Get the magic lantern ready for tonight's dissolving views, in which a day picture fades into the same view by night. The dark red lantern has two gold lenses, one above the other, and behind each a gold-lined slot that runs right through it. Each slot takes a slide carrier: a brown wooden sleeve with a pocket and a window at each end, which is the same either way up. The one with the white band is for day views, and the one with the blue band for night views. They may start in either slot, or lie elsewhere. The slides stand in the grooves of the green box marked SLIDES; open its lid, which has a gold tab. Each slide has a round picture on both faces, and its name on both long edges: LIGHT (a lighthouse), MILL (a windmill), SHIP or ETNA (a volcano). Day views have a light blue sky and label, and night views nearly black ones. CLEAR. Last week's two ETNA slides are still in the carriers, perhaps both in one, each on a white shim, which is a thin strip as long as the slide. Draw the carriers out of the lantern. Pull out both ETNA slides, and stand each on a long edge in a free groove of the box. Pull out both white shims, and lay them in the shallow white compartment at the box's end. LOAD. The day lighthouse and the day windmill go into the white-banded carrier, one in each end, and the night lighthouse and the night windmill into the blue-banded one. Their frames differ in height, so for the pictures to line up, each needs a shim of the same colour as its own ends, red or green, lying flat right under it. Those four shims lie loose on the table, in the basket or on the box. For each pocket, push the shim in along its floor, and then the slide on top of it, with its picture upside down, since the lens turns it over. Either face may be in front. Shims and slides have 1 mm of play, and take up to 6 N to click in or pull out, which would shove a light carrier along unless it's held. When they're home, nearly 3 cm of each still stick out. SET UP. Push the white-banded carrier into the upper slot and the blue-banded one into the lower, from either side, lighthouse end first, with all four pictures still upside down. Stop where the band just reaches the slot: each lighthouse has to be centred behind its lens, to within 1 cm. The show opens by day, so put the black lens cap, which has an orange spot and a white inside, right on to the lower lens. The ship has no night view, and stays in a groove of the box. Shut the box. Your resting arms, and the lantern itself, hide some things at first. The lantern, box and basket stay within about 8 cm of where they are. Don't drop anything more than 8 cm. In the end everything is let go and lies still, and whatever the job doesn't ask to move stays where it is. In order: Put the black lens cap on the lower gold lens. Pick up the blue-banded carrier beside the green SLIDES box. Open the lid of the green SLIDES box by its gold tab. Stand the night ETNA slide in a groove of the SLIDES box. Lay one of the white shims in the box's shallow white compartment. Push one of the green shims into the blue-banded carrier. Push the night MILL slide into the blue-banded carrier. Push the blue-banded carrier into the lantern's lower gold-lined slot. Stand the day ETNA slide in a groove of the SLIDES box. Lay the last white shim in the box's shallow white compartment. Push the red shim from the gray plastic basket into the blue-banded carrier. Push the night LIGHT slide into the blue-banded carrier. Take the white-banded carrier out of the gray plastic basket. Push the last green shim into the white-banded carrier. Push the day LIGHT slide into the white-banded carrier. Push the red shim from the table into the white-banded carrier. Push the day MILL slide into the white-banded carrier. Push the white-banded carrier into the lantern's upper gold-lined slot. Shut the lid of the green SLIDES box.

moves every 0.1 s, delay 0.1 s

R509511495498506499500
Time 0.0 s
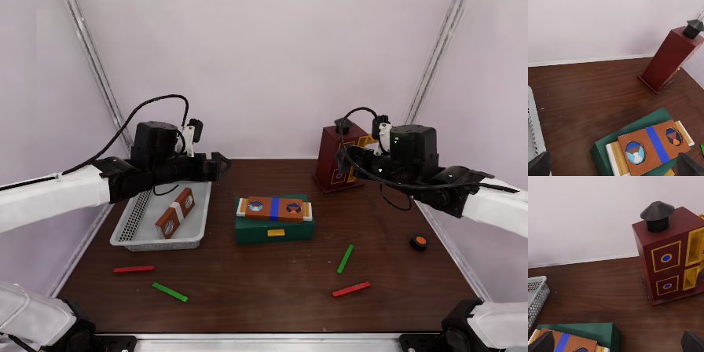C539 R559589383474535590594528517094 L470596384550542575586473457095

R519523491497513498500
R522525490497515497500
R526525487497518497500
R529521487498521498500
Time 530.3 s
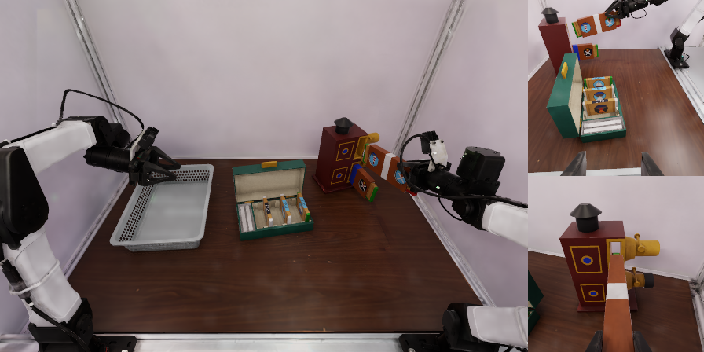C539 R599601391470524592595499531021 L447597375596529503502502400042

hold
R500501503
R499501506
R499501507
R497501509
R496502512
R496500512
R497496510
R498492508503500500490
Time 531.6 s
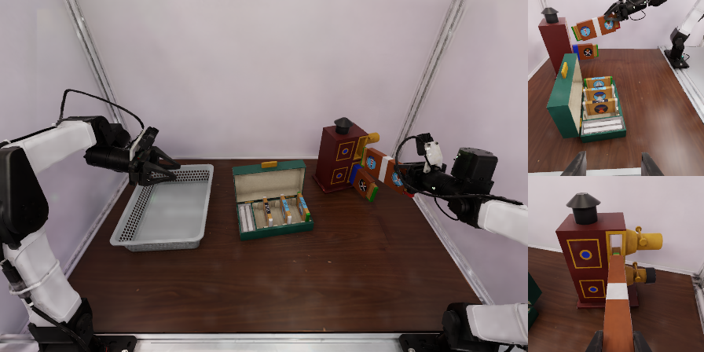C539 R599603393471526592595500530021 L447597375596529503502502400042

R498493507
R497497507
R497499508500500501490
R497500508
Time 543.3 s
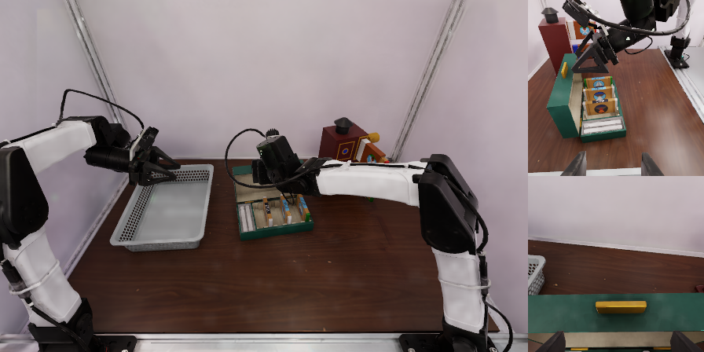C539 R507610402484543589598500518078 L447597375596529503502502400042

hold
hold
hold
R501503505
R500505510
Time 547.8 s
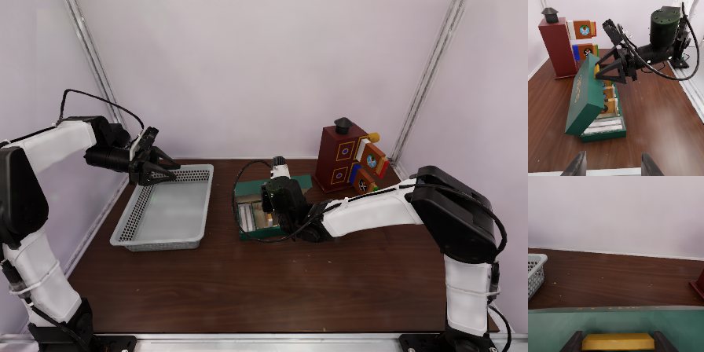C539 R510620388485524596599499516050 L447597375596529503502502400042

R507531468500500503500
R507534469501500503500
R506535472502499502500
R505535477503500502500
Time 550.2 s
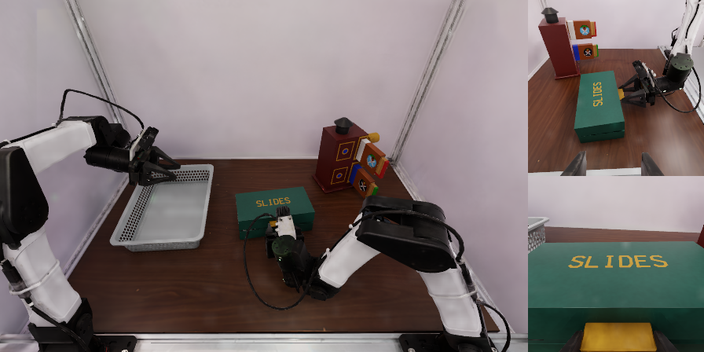C539 R512645373483518597598499518050 L447597375596529503502502400042

hold
R501498500
R501498500
R501498500
R501498500
R501498500
R501498500
R501498500
R501498500
R501498500
R501498500
R501498500
R501498500
R501498500
R501498500
R501498500
R501498500
R501498500500501500520
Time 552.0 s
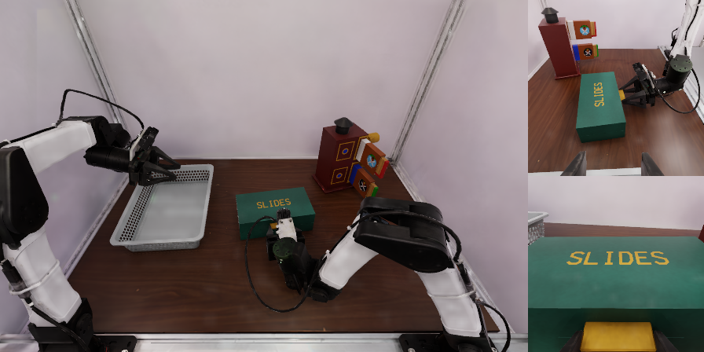C539 R513646372483518597598499518050 L447597375596529503502502400042

R500498500500501500520
R500498500500501501514
R497497500
R500494487499500500500
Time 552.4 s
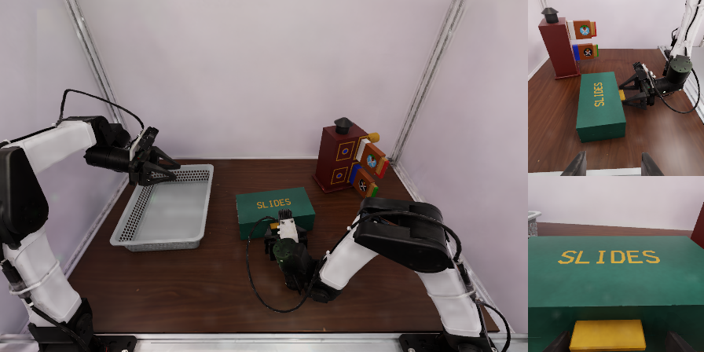C539 R515646372486518597599497515070 L447597375596529503502502400042

R504492475498501499500
R507481462
R507466457499500500500
R508451460
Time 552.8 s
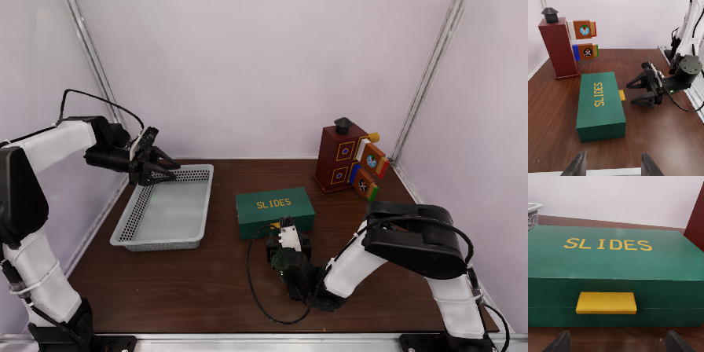C539 R516643362486520597599493515070 L447597375596529503502502400042

R508445463499501502500
R510444464499502502500
R512447464499502501500
R507446464499500500500
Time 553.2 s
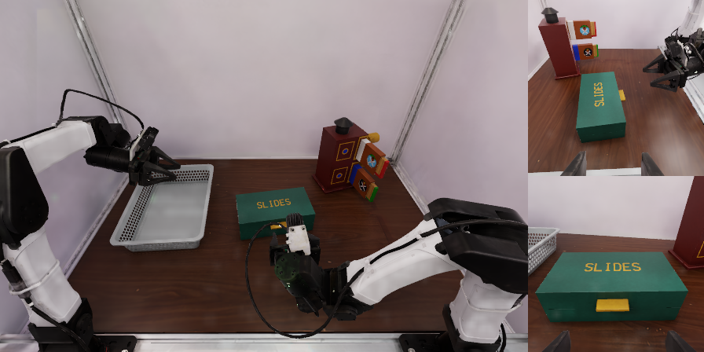C539 R518624349485518597599498516070 L447597375596529503502502400042

R500441464499498500500
R499458476
R501477488
R504497499498501497500
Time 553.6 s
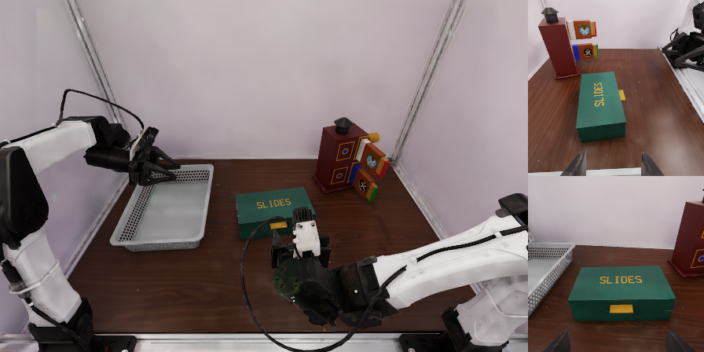C539 R518609340482517597598501518070 L447597375596529503502502400042

R502502502498501497500
R500499502
R498497502
R497496502
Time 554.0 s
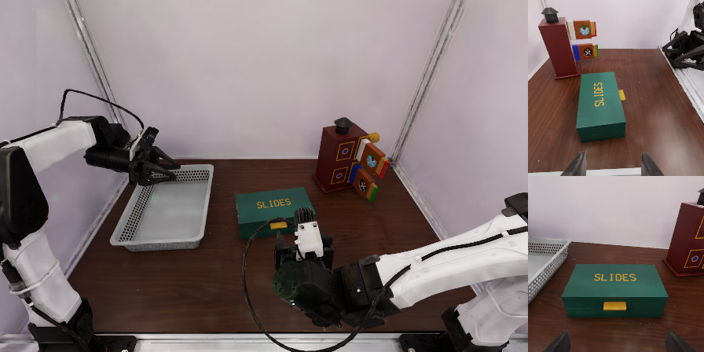C539 R519611340484518597598497517070 L447597375596529503502502400042

R496496502
R497498501
R498501500
R498502500
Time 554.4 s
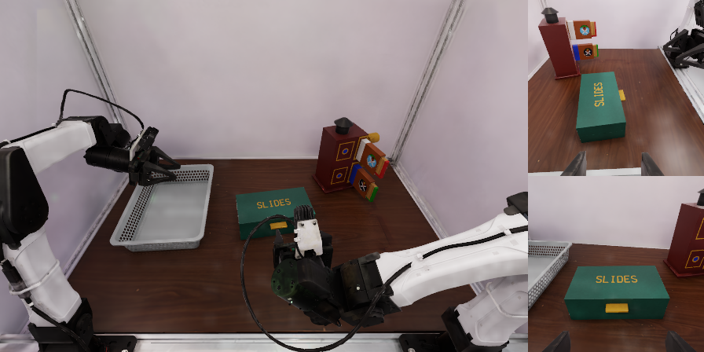C539 R518609340483518597599499517070 L447597375596529503502502400042

R498502500
R498502500
R499502500
R499502500
R499502500
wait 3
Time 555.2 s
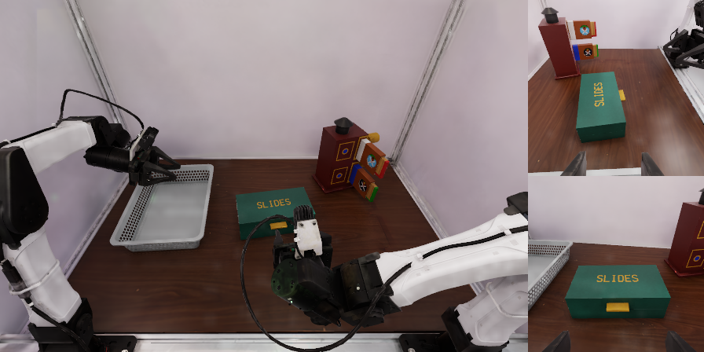C539 R518609340483519597598499518070 L447597375596529503502502400042

hold
hold
hold
hold
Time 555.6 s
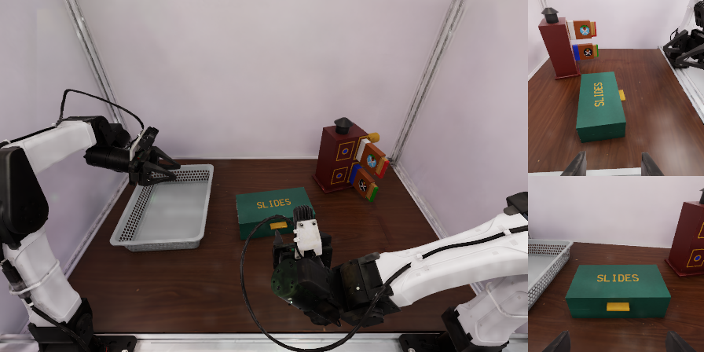C539 R518610340483519597598499518070 L447597375596529503502502400042

hold
hold
hold
hold
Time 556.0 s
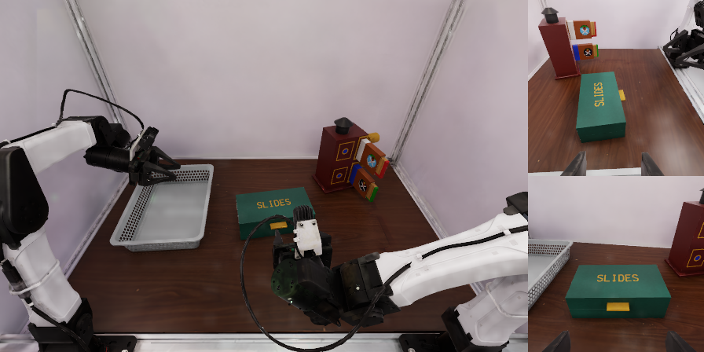C539 R518610340483519597598499518070 L447597375596529503502502400042

hold
hold
hold
hold
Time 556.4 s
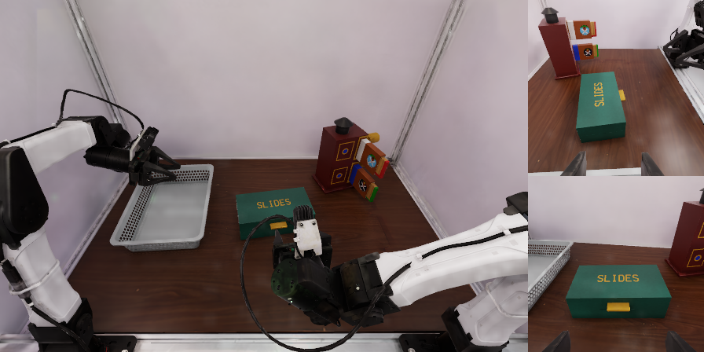C539 R518609340483519597598499518070 L447597375596529503502502400042

done
